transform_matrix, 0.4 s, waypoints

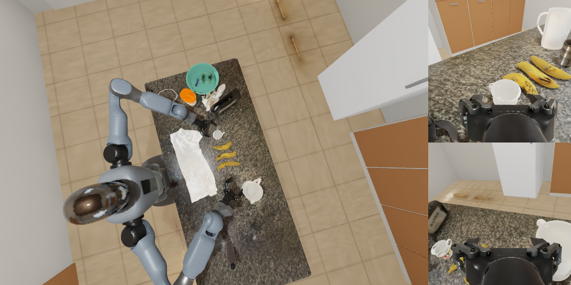R 579 -145 265, 67 45 -60, 41 -89 -21, 102. L 536 237 102, 61 -54 -58, -66 -75 1, 91. Camera 476 8 1329, 3 12 -99, 96 -29 0
right matrix: 0.626 0.407 0.666 0.579 0.103 -0.889 0.447 -0.145 0.773 -0.211 -0.598 0.265; gripper: 0.102
left matrix: 0.437 -0.662 0.610 0.536 -0.378 -0.750 -0.543 0.237 0.816 0.006 -0.578 0.102; gripper: 0.091

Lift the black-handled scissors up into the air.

right matrix: 0.522 0.478 0.707 0.573 0.162 -0.869 0.468 -0.243 0.838 -0.130 -0.530 0.233; gripper: 0.103
left matrix: 0.428 -0.667 0.610 0.535 -0.381 -0.745 -0.547 0.237 0.819 0.002 -0.573 0.102; gripper: 0.092
